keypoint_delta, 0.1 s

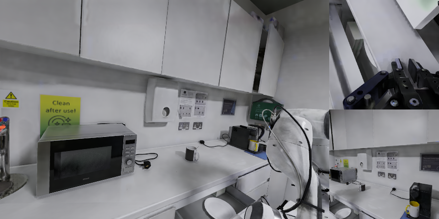R 386 587 555, 20 58 79, -14 82 -56, 19. Camera 489, 1 9 100, 99 -10 0

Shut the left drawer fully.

R475501539494498504493505498
